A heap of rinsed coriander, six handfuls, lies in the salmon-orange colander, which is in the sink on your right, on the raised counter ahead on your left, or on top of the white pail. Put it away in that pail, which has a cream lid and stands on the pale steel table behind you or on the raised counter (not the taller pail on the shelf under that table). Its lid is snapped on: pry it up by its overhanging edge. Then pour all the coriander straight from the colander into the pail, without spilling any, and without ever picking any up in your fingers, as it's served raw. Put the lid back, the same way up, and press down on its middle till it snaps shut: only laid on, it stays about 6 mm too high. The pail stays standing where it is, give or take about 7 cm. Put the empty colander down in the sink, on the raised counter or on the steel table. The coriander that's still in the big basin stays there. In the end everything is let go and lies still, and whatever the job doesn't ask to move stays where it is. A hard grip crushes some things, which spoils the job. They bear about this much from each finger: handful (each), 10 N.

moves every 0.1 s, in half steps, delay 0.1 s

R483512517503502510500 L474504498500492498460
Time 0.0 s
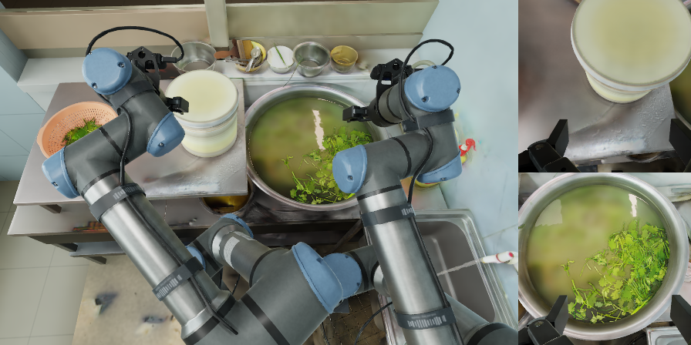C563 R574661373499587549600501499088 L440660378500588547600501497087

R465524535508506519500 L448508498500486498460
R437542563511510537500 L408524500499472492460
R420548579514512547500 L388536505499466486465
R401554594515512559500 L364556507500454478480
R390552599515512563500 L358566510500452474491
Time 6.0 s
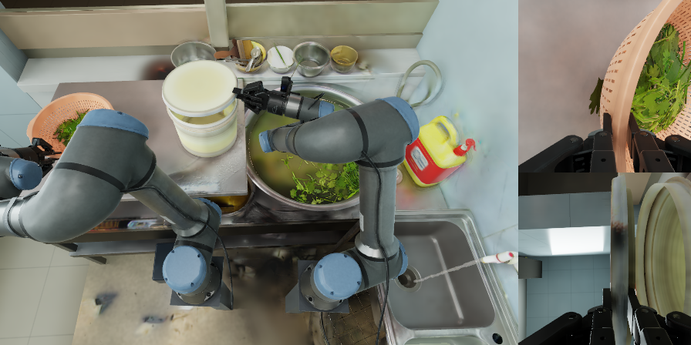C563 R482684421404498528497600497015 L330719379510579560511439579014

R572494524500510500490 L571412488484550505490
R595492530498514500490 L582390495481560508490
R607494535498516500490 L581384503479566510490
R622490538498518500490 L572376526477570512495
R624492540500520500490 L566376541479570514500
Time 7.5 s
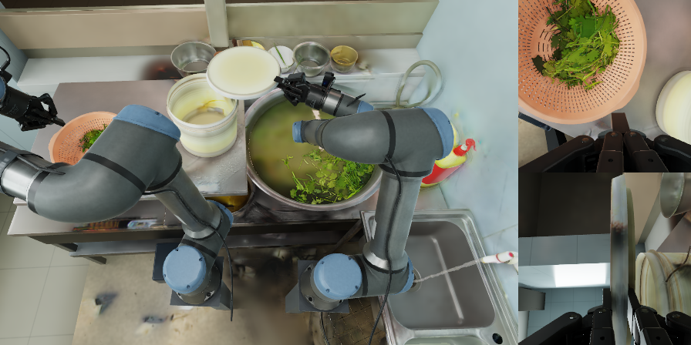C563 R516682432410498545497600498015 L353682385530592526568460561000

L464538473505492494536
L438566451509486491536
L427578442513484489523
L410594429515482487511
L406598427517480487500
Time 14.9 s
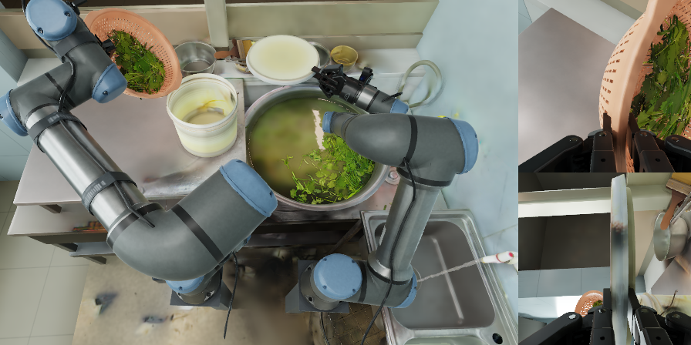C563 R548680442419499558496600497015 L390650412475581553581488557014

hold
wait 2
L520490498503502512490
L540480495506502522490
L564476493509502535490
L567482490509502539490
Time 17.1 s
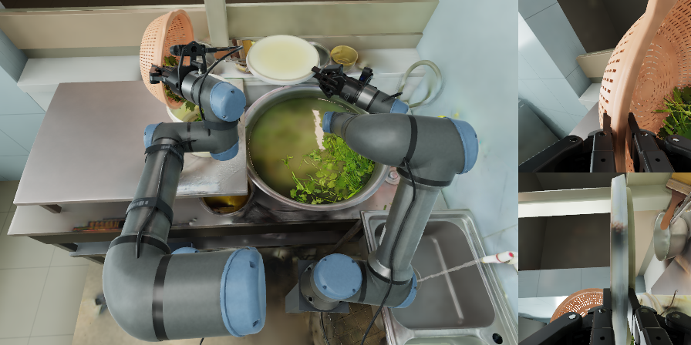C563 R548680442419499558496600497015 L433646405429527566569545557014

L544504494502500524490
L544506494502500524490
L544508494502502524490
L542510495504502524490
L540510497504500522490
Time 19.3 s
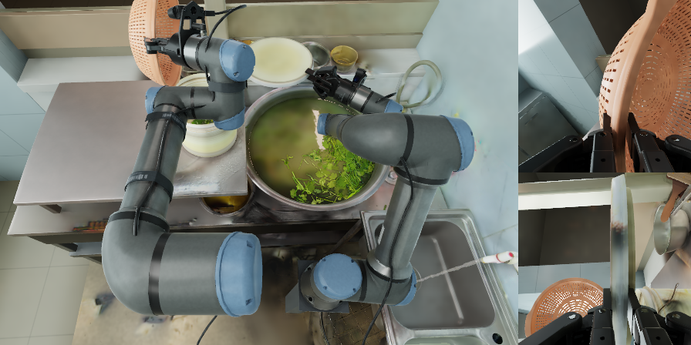C563 R540681440417499555496600497015 L428630412422532553562541566014

R391504463502484500490 L365534517509468433490
R382504461502482500490 L368568503511468433490
R382502459502484500490 L371582493515468435490
R382502461502482500490 L380600476517466436490
R382504459502482500490 L385604465519468438490
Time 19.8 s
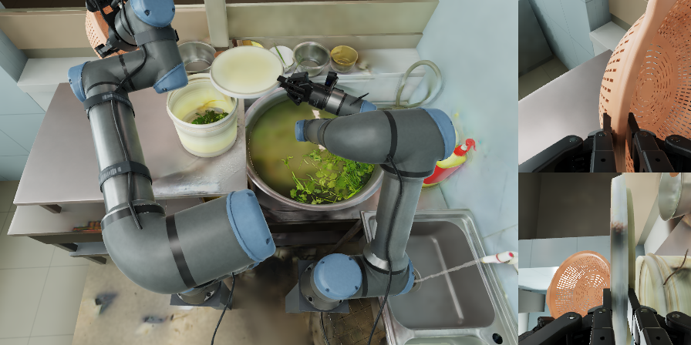C563 R516683432410499544497600497015 L398641414437567539555503584014

R382504461502482502490 L398614450521468440490
R382508459500484502490 L405618442523470442490
R393506465500484500490 L423624436526472448490
R403506466500486500490 L432628435526474452490
R426504476500488500490 L447634436527476458490
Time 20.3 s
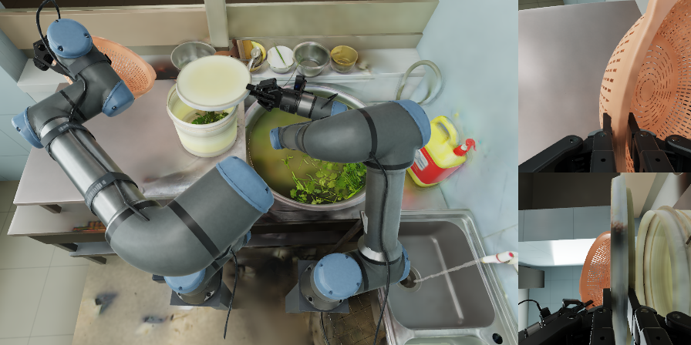C563 R490684423405498532497600497015 L376668403462583540527468591014

R438504479500492500490 L453636438525476460490
R469502490 L463642441525478464490
R486502495 L467642442525478466490
L474644446523482468490
L478640450524482472490
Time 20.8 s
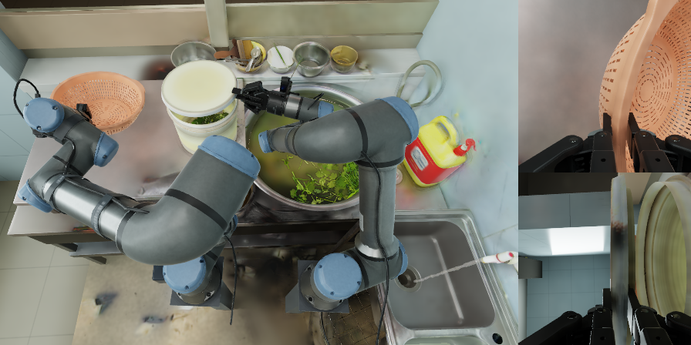C563 R481684420404498527497600497015 L367696390478583550501449586014

L485618459518486478490
L487600467517488483490
L493554483509494489490
L497526492504498496490
hold
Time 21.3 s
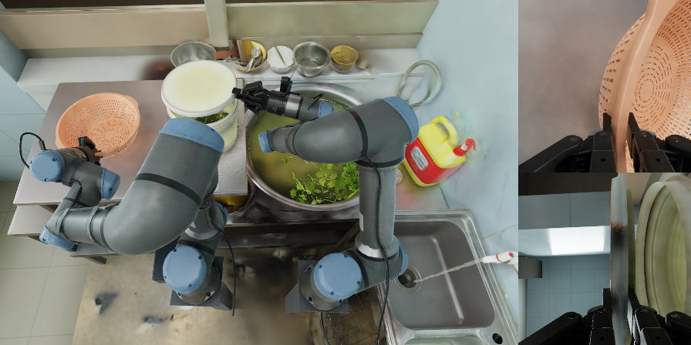C563 R481684420404498527497600497015 L363721381486579560482438577014

hold
hold
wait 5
R500518498 L502516502502502498490
R500538498 L502532502
R500548498 L502546502502502496490
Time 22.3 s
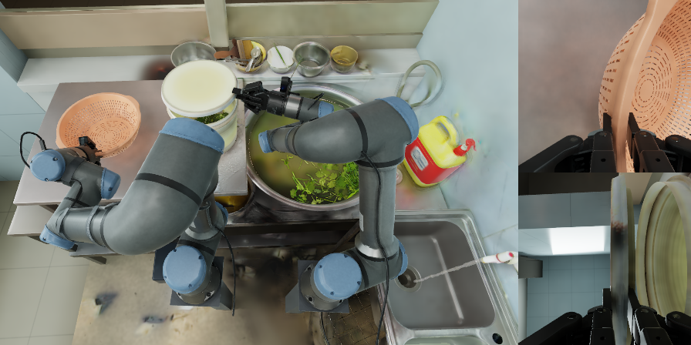C563 R481685420404498527497600498015 L363722381486579560483438577014

R498542500 L500548500502502494490
R498534500 L500548500502502494490
R498534500 L500548500
R498524500500500502514 L502530500500500498522
R498514500500500502511 L502514500500500498522
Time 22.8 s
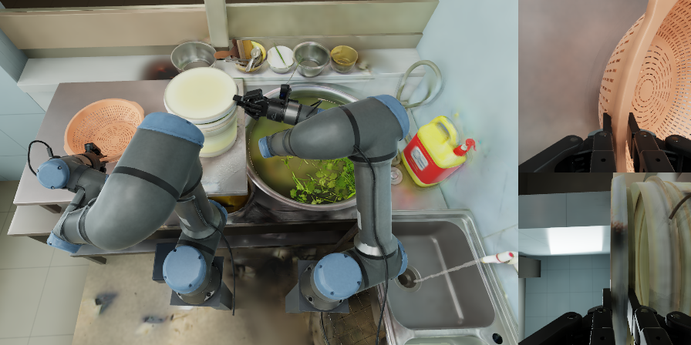C563 R481693420404497527497600498015 L363732382490578561482438576014

R498504500498500500511 L502502498500500498522
R498504500 L500502498500500500514
R518504495 L503480482
R535502489 L503460466
R543490488500500496475 L508434449
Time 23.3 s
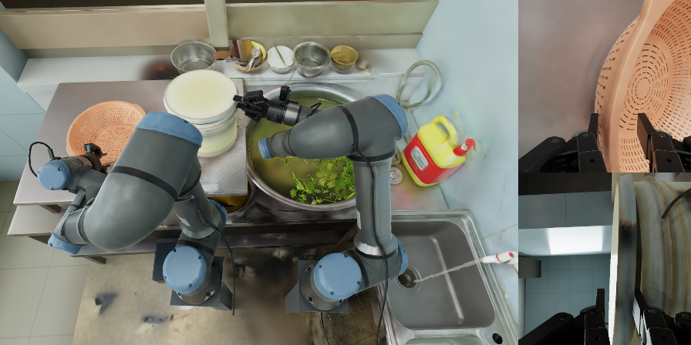C563 R482694419404497527497600497026 L364731380490578561482438576036

R533476491500498494475 L508424445
R516458497497498482476 L505402459
R504452498492498475493 L502390476
R492448501489500463500 L500398494
R486454503489500461500 L500414496
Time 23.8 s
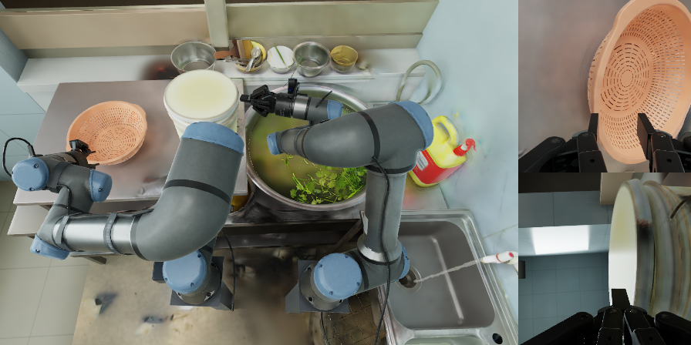C563 R487687418404510526509599494001 L365711372490578561482438576036

R476464504488498455500 L500454500
R470472506488498453500 L500480498
R459484509488498449500
R451492512486498447500
R437504515485496445500
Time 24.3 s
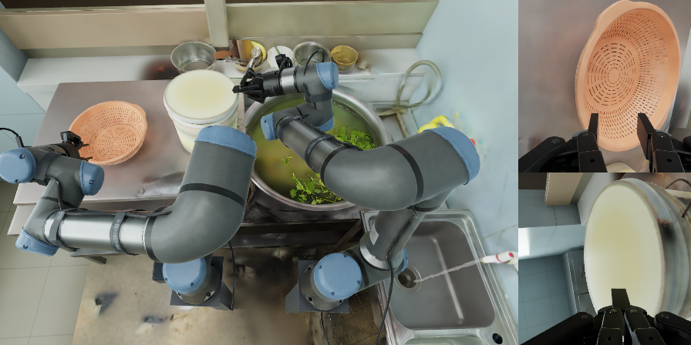C563 R481681420414546523544589485001 L365702372490578562482438576036

R431508518485496445500
R420516523485498445500
R414522525483498445500
R408526526486498449500
R410526525486498453500
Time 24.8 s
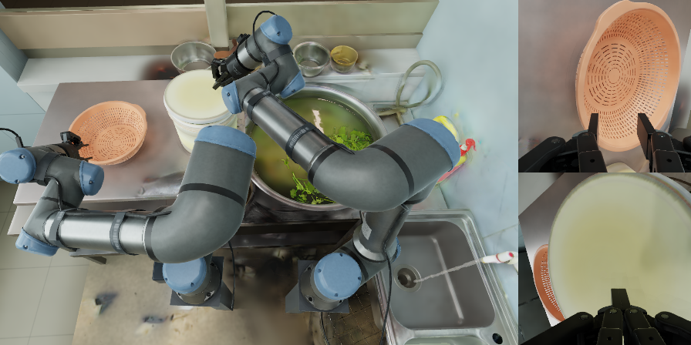C563 R463683425441580514577560477001 L365702372490578561482438576036

R437534515491500469500
R463542509495500482500
R490542501498500494500
R494534500
R500526498
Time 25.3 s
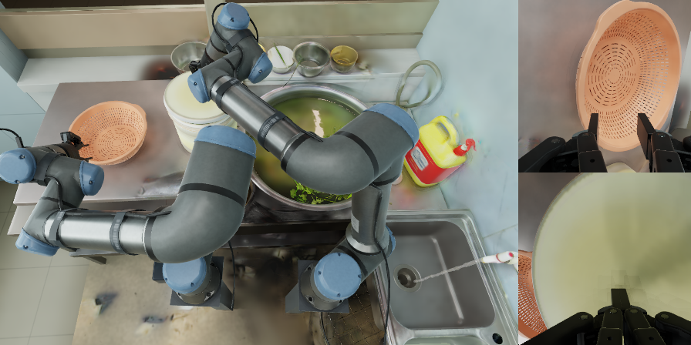C563 R453690428457590509586544475001 L365702372490578561482438576036

R500524498
R500516500
R500510500
R500508498
R500508498
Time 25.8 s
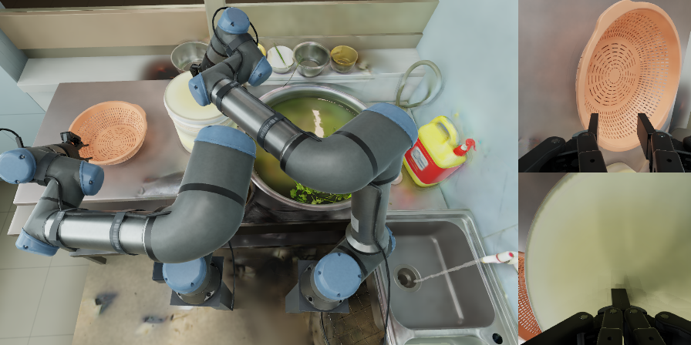C563 R452693428457590509586544475001 L365702372490578561482438576036

R502486500
R504466500
R514440499500500500540
R524430494500500500540
R537418491500500500540
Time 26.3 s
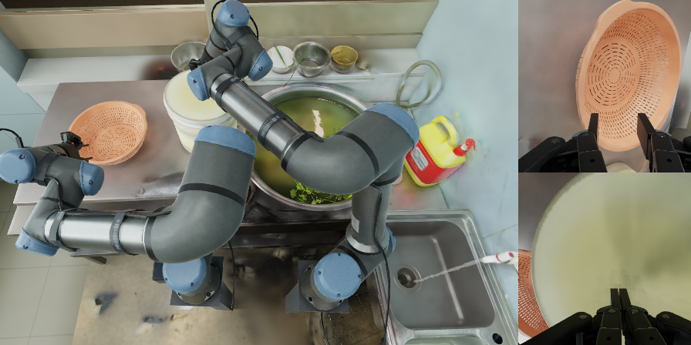C563 R453688427457590509587543475002 L365702372490578561482438576036

R545416486500500500540
R543424488500500500540
R535436489500500500540
R520464494500500500533
R510484497500500500520
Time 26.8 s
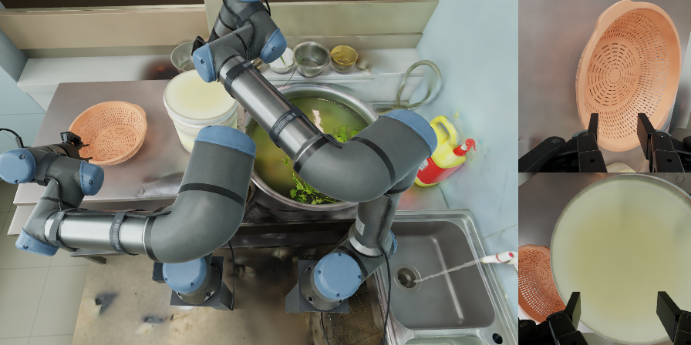C563 R462670425457590509587543475075 L365702372490578561482438576036

R502500500500500500507
hold
hold
hold
R486520499498500500460
R472538496498500500460
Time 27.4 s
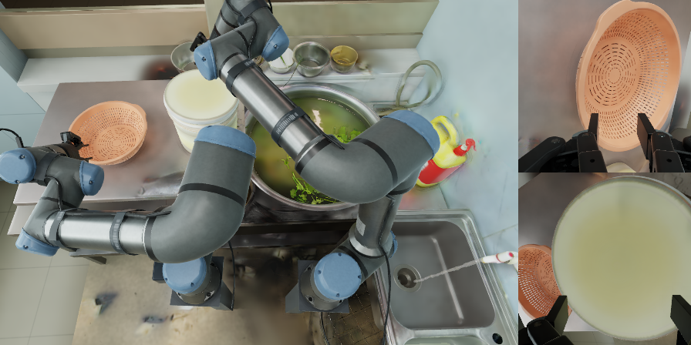C563 R462669425457590509587544475087 L365702372490578561482438576036

R457554493498502500460
R457558493500502498460
R455558496500502498460
R455558496500500498460
R463558495498500500472
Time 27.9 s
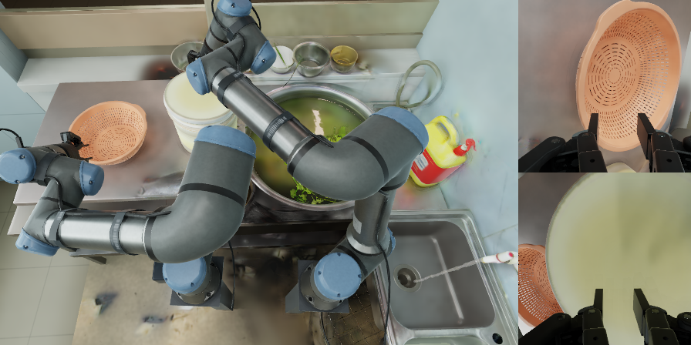C563 R454680424458590509587543474021 L365702372490578561482438576036

R471558494500500500488
R484550497
R490542499
R498530500
R498524498
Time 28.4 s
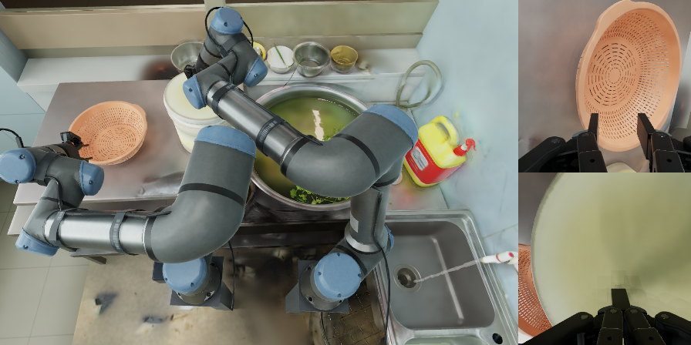C563 R449691423458590509587543474001 L365702372490578561482438576036

R498518498
R498518500
R500516500
R500514498
R502512498
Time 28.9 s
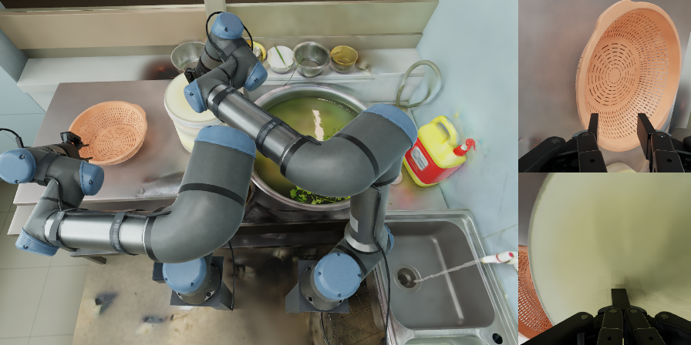C563 R449693423457590509586544475001 L365702372490578561482438576036

R500504500
R500504500
R500504500
R500504500
R500504500
R500504500
R500504500
R500504500
R500504500
R500504500
R500482500
R500460500
R514436501498500500540
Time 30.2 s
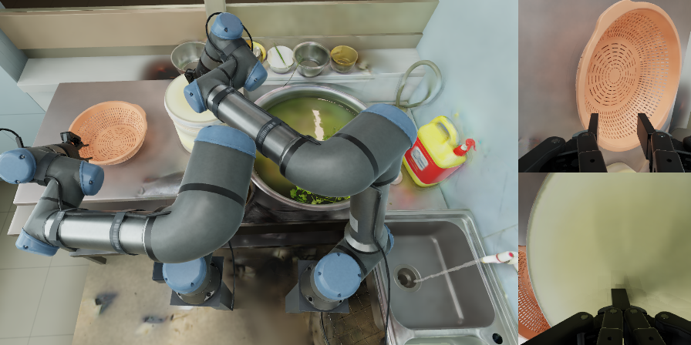C563 R449694423458590509587543474001 L365702372490578561482438576036

R528424502500500500540
R548414504500500500540
R557410505502500500540
R557420505500500502540
R546432504500500502540
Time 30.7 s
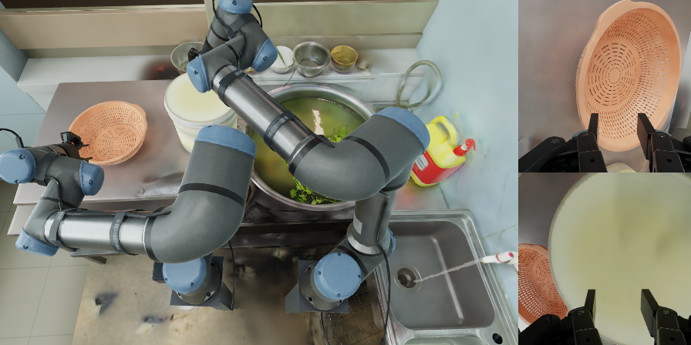C563 R456678424458591508587542474042 L365702372490578561482438576036

R524462502500500500533
R510480501502500500520
R500496500502500500507
R500496500
hold
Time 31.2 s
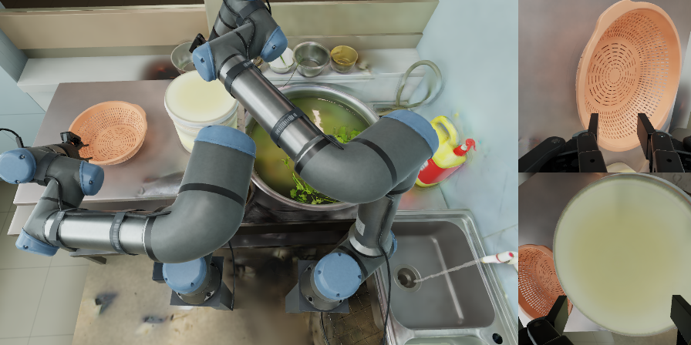C563 R462670424458590509587543474088 L365702372490578561482438576036

hold
hold
hold
hold
hold
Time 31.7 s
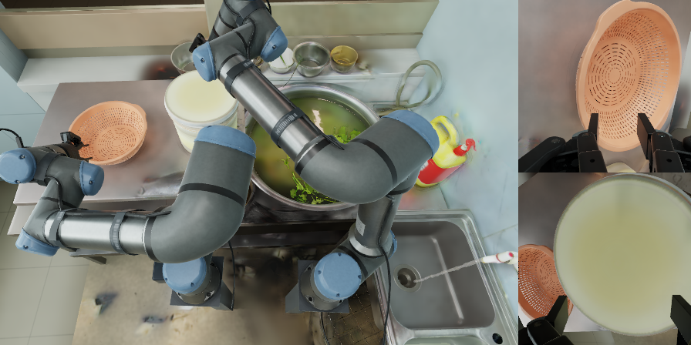C563 R462670424458590509587543474088 L365702372490578561482438576036

hold
hold
hold
hold
hold
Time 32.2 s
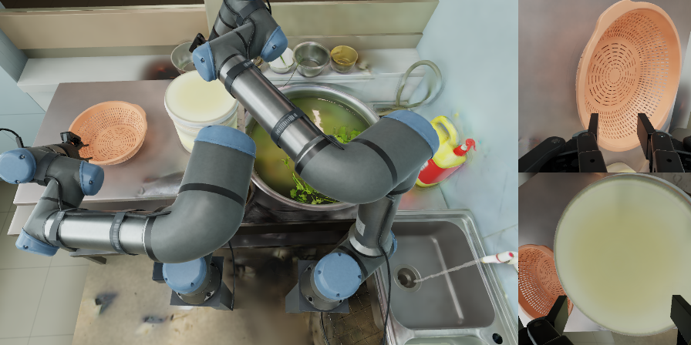C563 R462670424458590509587543474088 L365703372490578561482438576036

hold
hold
hold
hold
hold
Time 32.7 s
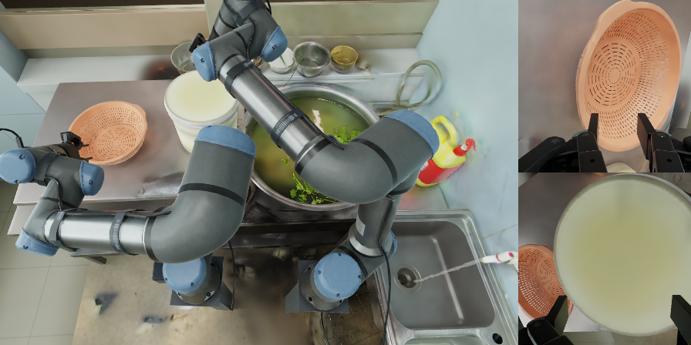C563 R462670424458590509587543474088 L365703372490578561482438576036

done
